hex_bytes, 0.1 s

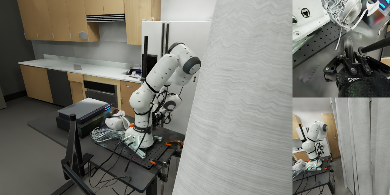R 19 732 1258, -69 72 8, -20 -29 94, 40. Camera 750, 0 37 93, 100 0 0

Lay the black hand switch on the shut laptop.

81D8087AA800800800FFF
